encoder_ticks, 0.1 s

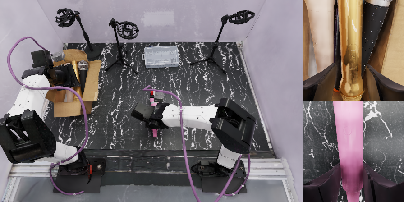R joints 64 100 62 -37 29 63, 200 -16 38, 53 -1 -85, -3 -100 -1, 33. L joints 16 83 65 -38 12 -1, 345 370 142, 60 -4 -80, 17 -97 17, 47. Camera -131 -17 834, 49 2 -87, 1 -100 -2
2779,3187,2758,1630,2377,2761,33,2232,2991,2792,1621,2183,2041,47

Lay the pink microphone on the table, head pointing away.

2779,3206,2741,1659,2386,2772,0,2226,2995,2761,1651,2171,2030,46
